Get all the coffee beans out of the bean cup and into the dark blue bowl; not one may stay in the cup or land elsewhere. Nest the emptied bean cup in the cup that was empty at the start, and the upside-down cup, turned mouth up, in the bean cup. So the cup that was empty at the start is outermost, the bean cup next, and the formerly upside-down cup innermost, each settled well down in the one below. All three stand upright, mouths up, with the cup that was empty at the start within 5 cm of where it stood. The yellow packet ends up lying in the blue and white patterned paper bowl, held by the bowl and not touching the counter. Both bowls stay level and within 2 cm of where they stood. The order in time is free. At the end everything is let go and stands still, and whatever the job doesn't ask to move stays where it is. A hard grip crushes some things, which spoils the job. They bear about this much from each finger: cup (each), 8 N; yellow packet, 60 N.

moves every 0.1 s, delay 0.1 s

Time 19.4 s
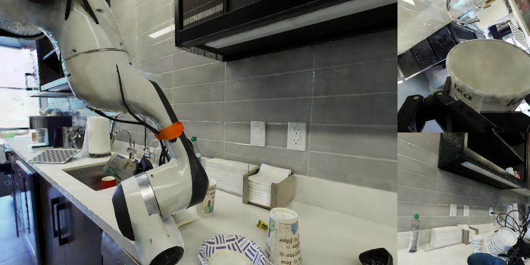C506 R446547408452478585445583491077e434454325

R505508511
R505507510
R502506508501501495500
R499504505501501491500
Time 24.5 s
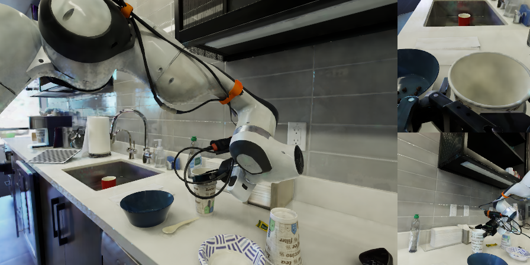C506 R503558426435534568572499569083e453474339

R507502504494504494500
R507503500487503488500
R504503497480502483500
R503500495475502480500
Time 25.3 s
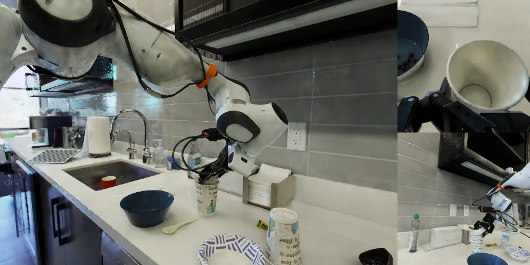C506 R509562426452571551572499569083e443467340

R502502483477504480500
R502502482478504481500
R502502482478503481500
R503500480482503484500
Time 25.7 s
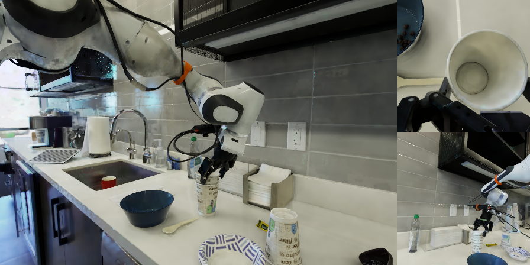C506 R512563423470590532572500569083e436464341

R506498478486503487500
R509491474492503492500
R512486471496503496500
R511471471503503502500
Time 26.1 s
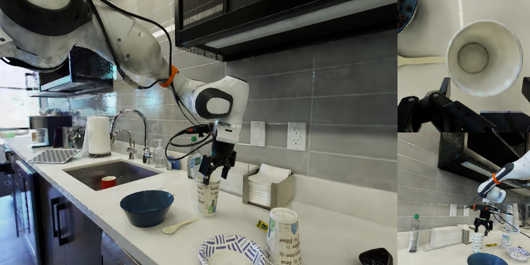C506 R515562419483597518572500569083e432462342

R508458474507503507500
R510460468512503511500
R515466463516503513500
R526482450520504515500
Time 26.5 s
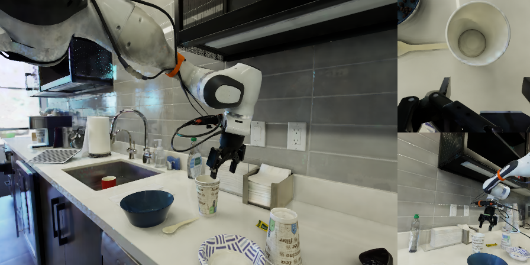C506 R521554412480595523575500566083e434461337

R535496440522506517500
R542505434524507518500
R547510432525508517500
R550512435525507517500
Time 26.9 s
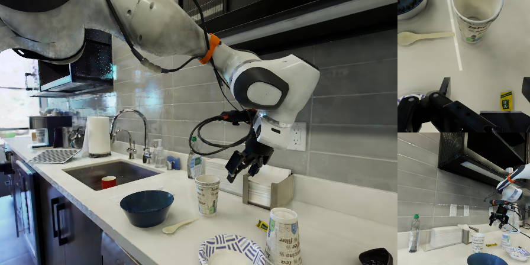C506 R533552393468584544580499560083e444462330

R551512439524507516500
R546511450522506514500
R542510459519504512500
R531507475514502509494
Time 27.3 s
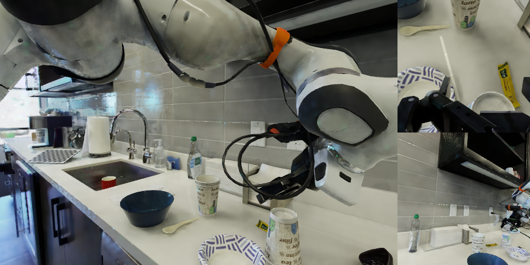C506 R547555371461565565586499552083e460471323

R523503486510501506494
R514499498505499503500
R507496505503499502500
R504494508
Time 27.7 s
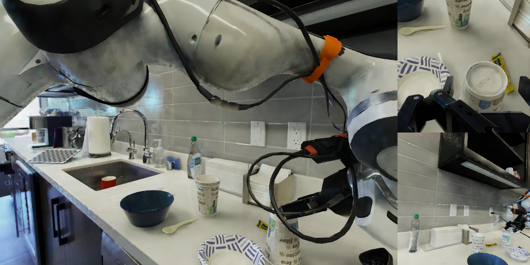C506 R554558364459556572587500550077e470480317

R502493507
R502494505
R501495503
R501496502
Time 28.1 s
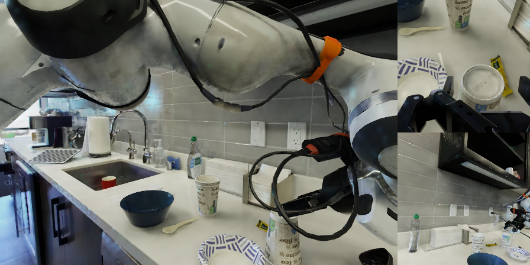C506 R554557365458556572586499551077e470481318

R501498501
hold
hold
hold
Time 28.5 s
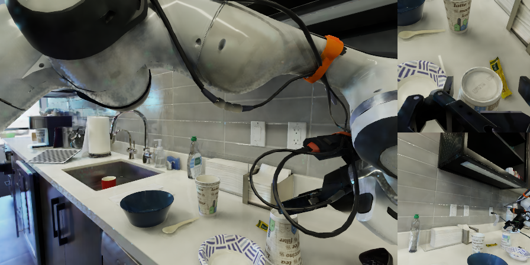C506 R554557366458555572587500550077e471481317

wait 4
R498505503
R496510507
R492523514
R489535520
R490546518
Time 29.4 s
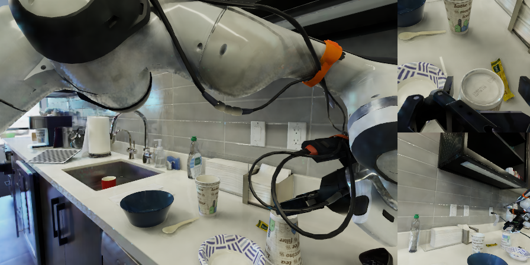C506 R553559368457554573586501551077e471483318

R492553514
R494553507500500497500
R497550503500500496500
R499541500500500496500
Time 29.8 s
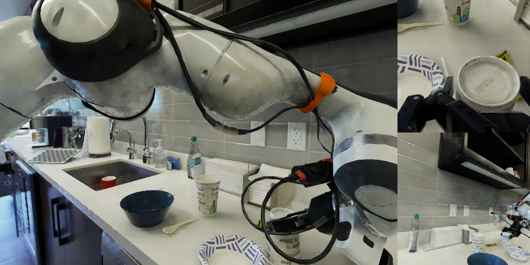C506 R551572372456553572586503550077e473487321

R500534500500500496500
R501526499500500496500
R501521499500500496500
R502518499500500496500
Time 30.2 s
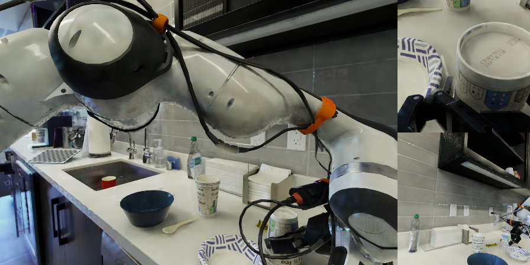C506 R550582372456553572586503551077e475491322

R502516499500500496500
R503516499500500496500
R503518499499500496500
R503517499499500496500
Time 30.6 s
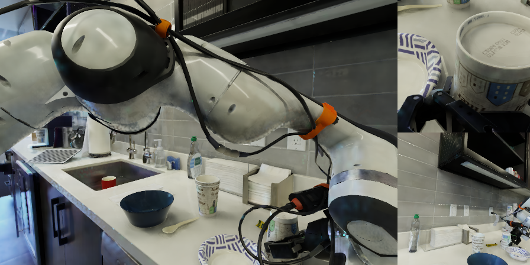C506 R550584372456552573586503550077e475492322

R503517499499500496500
R503517499499500496500
R503517499499500496500
R503510499499500496500
R503503499499500496500
R503483499499500496500
R503464499499500496500
R502439498498500496500
R499420497498500497500
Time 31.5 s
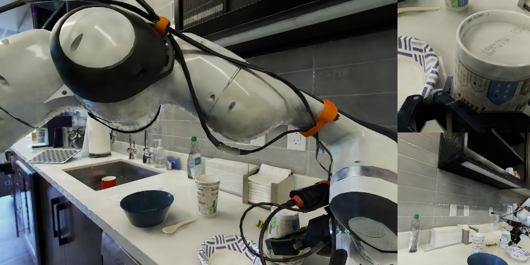C506 R551580373457552573586501550077e475490321

R492415498501497495500
R487419500504494493500
R479440508514486486500
R472460516523479479500
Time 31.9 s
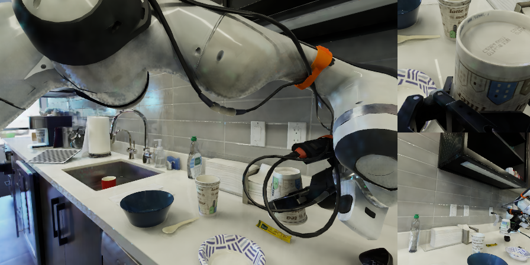C506 R552555375457551574585494553077e470481319

R465478526535473470500
R461487534543470464500
R460488538550471460500
R460486539553474458500
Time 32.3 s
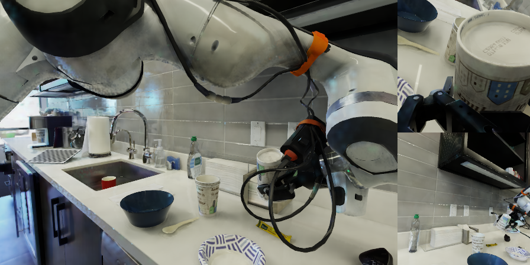C506 R544546383450539577561453563077e469478317

R461485539556478456500
R461485539557482456500
R461486539558486455500
R461486539559490456500
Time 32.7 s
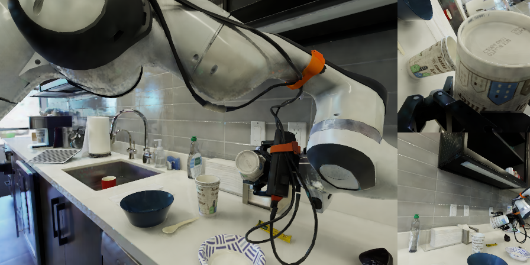C506 R534540396442516580518407531077e469480318

R461487540560495456500
R461487540561499456500
R461488540561504457500
R461488540562508458500
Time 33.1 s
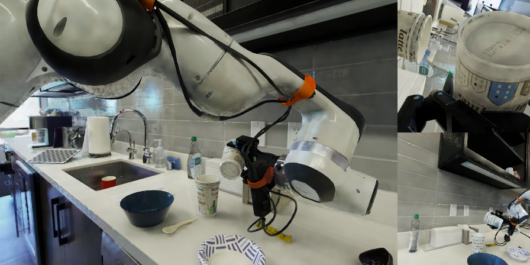C506 R523534409438492578475408471077e470482319

R462489539560512459500
R462490538559515461500
R466492533552516467500
R470495529545517472500
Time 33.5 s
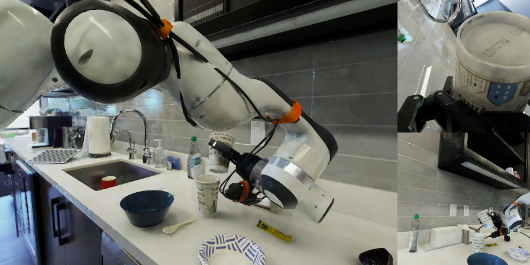C506 R515529419438471573445450433077e471484322

R477499522533514479500
R481502516523511485500
R485504510513507490500
R488506507506504494500
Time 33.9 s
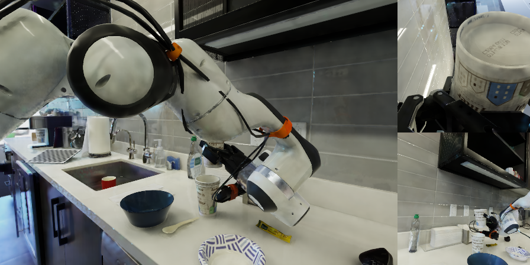C506 R509525426440456567428494431077e472488324

R489507505503503496500
R490507505501502497500
R490508505501502497500
R489508505
